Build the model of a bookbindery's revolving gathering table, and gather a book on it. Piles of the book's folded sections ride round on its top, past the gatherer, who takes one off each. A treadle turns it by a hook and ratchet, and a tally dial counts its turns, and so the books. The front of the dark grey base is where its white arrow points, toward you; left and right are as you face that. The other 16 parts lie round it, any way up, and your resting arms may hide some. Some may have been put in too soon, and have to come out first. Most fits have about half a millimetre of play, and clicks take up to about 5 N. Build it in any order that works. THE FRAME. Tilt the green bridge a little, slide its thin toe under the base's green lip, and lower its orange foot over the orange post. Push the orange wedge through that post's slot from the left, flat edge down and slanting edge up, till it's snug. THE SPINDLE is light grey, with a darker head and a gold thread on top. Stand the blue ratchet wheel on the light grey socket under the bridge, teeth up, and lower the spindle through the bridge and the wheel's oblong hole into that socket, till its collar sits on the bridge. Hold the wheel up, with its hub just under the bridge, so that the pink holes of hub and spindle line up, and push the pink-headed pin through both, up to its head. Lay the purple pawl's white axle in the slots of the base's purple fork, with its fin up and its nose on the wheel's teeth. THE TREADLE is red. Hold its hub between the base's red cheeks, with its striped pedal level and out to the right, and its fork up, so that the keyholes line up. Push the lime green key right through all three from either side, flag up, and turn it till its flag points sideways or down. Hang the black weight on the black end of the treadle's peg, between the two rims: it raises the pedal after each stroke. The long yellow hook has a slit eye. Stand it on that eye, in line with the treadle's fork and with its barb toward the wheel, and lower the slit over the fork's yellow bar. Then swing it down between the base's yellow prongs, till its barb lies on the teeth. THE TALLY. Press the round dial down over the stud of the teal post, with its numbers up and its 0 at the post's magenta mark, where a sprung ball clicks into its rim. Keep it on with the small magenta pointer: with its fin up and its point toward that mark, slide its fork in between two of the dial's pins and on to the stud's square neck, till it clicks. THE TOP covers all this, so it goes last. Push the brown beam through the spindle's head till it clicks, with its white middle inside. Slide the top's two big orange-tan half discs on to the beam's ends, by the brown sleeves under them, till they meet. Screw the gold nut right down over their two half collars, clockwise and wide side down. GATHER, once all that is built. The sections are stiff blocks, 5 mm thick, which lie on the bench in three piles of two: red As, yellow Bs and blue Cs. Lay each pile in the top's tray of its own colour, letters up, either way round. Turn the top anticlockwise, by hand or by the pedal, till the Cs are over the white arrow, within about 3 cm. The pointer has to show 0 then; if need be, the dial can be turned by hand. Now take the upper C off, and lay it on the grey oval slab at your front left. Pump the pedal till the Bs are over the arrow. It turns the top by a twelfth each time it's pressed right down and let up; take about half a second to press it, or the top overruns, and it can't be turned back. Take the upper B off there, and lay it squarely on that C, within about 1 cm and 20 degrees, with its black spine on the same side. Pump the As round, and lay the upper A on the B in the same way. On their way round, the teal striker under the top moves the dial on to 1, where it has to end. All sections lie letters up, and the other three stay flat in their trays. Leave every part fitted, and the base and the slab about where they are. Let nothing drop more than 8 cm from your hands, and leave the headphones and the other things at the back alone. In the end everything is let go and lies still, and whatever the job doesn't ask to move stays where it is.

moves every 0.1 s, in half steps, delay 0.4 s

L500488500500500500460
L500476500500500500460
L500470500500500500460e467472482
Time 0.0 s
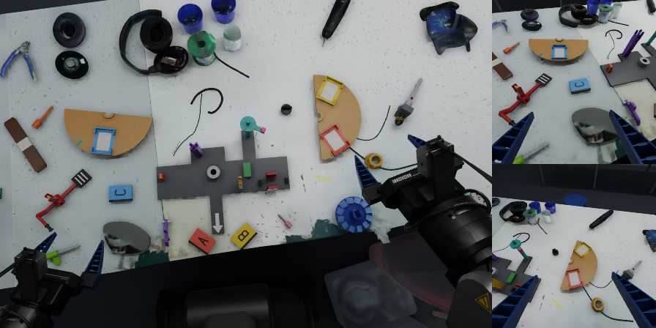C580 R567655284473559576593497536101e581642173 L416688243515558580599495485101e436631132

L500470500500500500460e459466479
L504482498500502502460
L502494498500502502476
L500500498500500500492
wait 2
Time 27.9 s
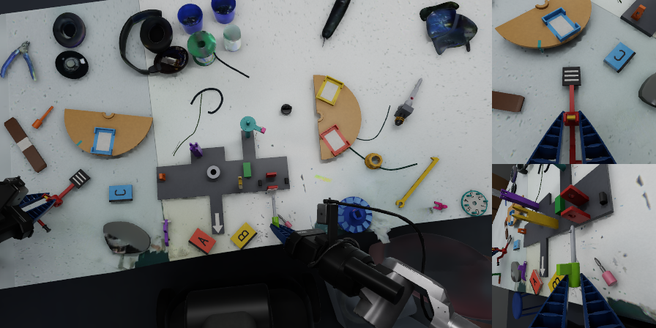C580 R521709249435563543572570506015e608622189 L390704265541580545574500433018e382617181

L500468502
L500468502
L500470502
L500470502
L500470500
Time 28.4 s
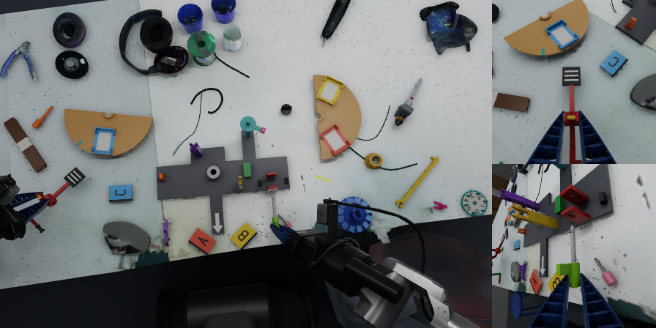C580 R521709249435563543572570506015e608622189 L390698265541579545574500433018e380613179

L500470500
L500482500
L502494502
hold
hold
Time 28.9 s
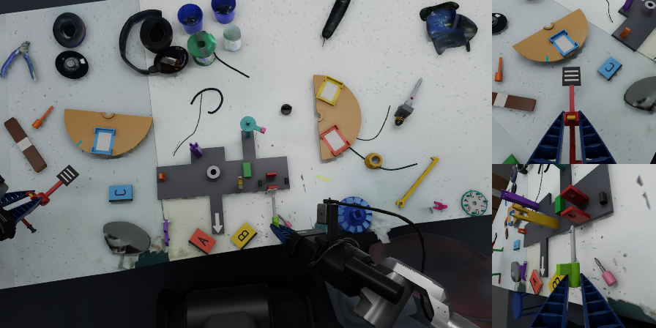C580 R521709249435563543572570506015e608622189 L390690265541579545574500433018e378608177

L514500505e502504504
L551502518500506494490e505518514
L600502533499512486490e512536531
L649496547499520480490e520552550
L688484556502528478490e529560566
L718468558502534478490e540562585
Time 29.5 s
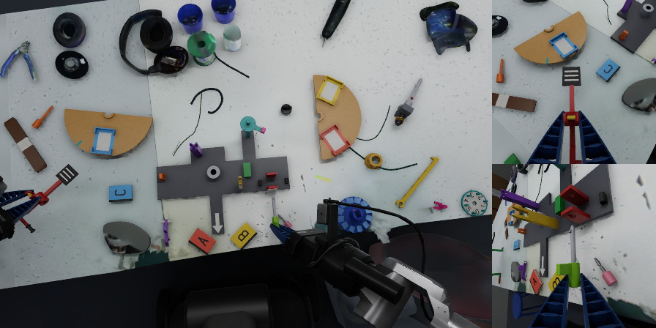C580 R521709249435563543572570506015e608622189 L392689266542579545574499433018e379608178

L737450551501540482490e551558602
L744434538505544488490e562548613
L741422522508546495490e570532617
L724418502512546499490e578516618
L700418487516544503490e580502610
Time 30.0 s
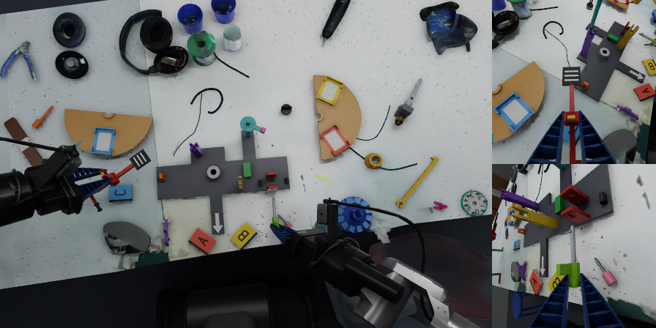C580 R521709249435563543572570506015e608622189 L436686277563571532557486419018e386621193

L668426476516538507490e577492596
L634436472515532509490e570486579
L596452473513524509490e556484558
L557472482508514505490e534488535
L523490494504506502490e513494513
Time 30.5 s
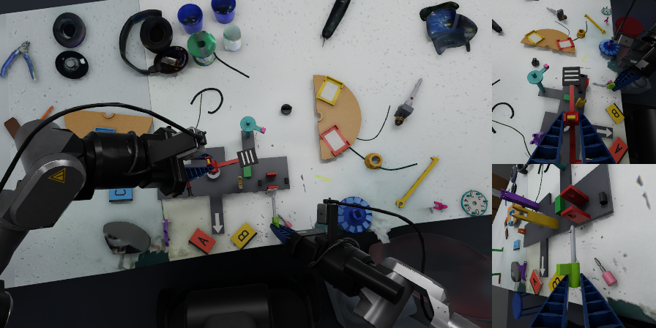C580 R521709249435563543572570506015e608622189 L492668279572569511522492403018e403627220

L504498500
hold
hold
hold
L512516501498500498490e506504500
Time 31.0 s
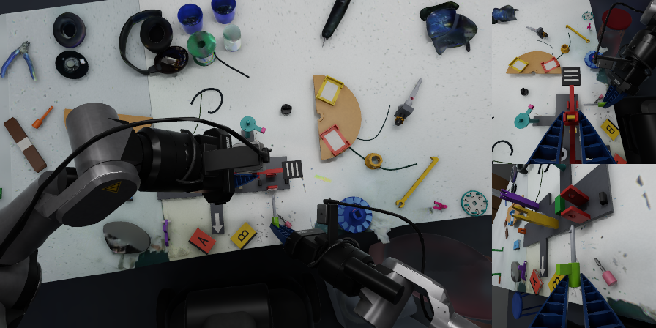C580 R521709249435563543572570506015e608622189 L509659275570571506508500400018e414625232

L536562505496500496490e520514501
L556614506e538522503
L556648502e546526501
L540644497500500504490e544522501
L520602495502500506490e530514500
L506544496e512506499
L502508500
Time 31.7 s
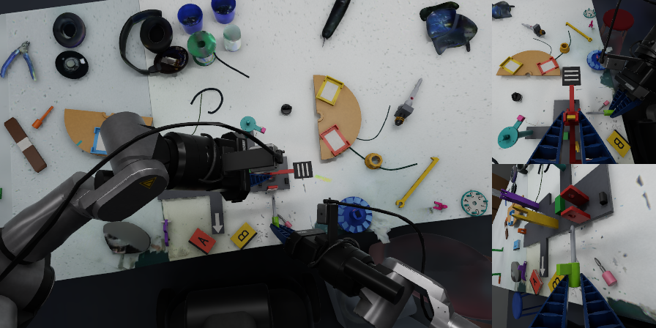C580 R521709249435563543572570506015e608622189 L518675276571570505508499400018e418627232

hold
hold
hold
L500506502
L498514502
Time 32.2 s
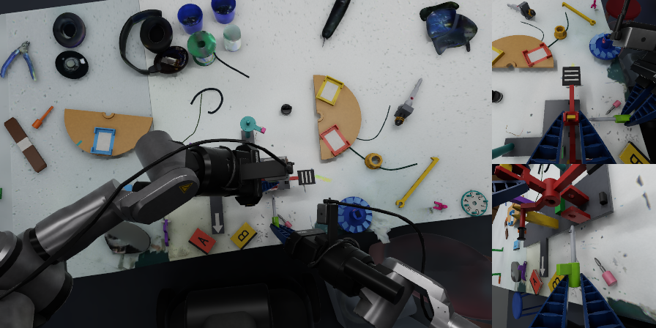C580 R521709249435563543572570506015e608622189 L522692275569572505508500400018e423630232

L498514500
L498512500
L500512500
L498514498
L500510498
L500510498
L500510498
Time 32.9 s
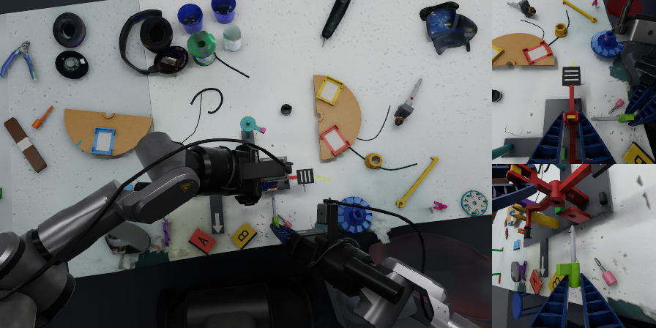C580 R521709249435563543572570506015e608622189 L521694276570572506508500400018e424631231

L498510500
L500508500
L500508500
L500508500
L498510500
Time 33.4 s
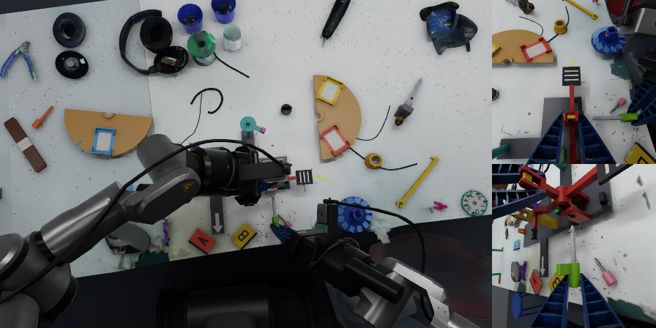C580 R521709249435563543572570506015e608622189 L521697276570572506508500400018e425632231

L500510500
L500506500
L500506500
L500508500
L498510500
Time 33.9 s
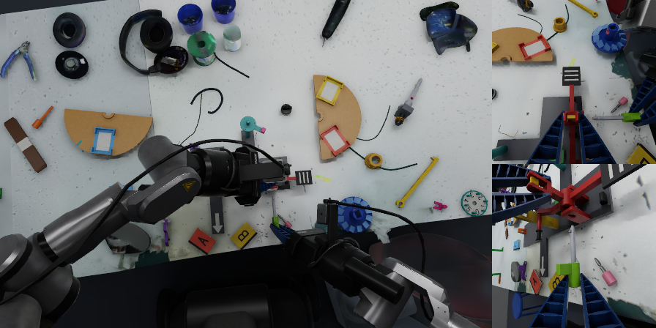C580 R521709249435563543572570506015e608622189 L521699276570572505508500400018e425633230

L498510500
L500506500
hold
hold
hold
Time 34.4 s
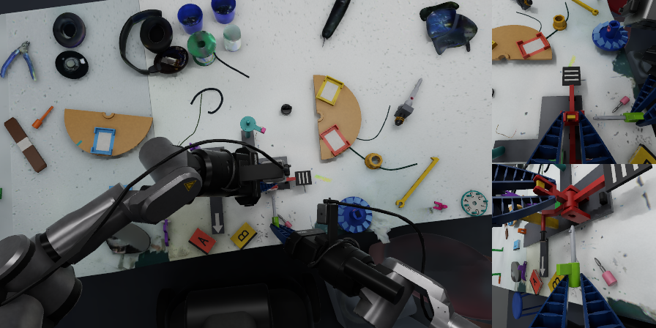C580 R521709249435563543572570506015e608622189 L521700276570572505508500400018e426633230

hold
R502500506
R501500510 L500500498
R501502514
R501502514
R501502508
R504502506
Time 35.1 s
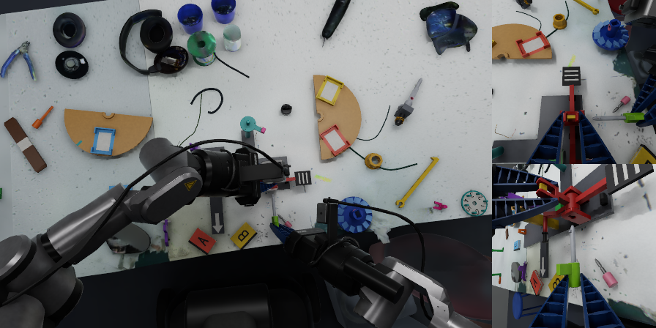C580 R521709250435563543571570506015e608623189 L521701276570572505508500400018e426633230

R503502508
R503502510
R503502508
R501502508
R501500508
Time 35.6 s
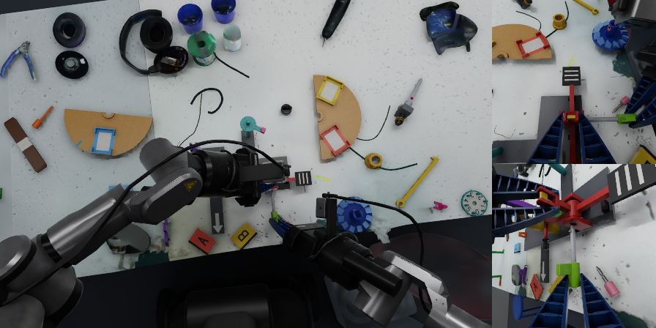C580 R521709253435563543571570506015e608623192 L521701275570572505508500400018e426633230

R501500508
R501500508
R501500508
R499500508
R499500508
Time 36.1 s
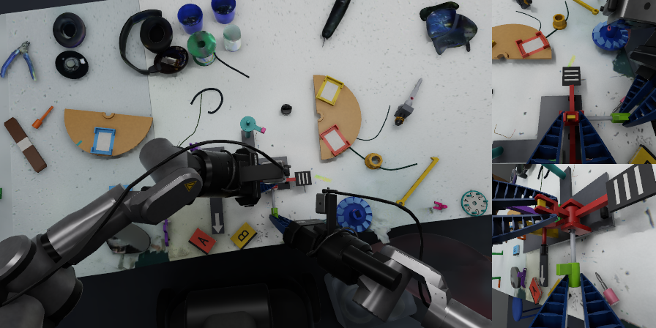C580 R521710254435563543571570506015e608623193 L521701275570572505508500400018e426633230

R501500508
R501500508
R499500508
R500500506
hold
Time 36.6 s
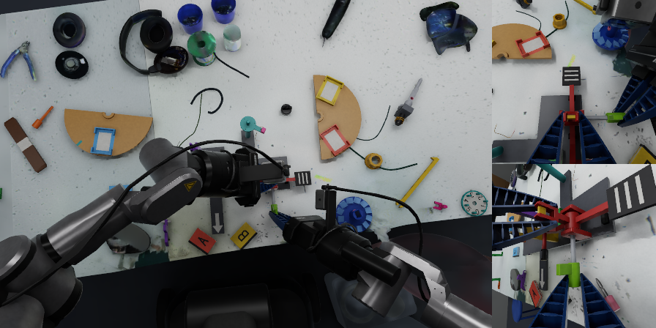C580 R521710257435563543572570506015e608623195 L521701275570572505508500400018e426633230

hold
hold
hold
L500500500500500500514
L500500500500500500508
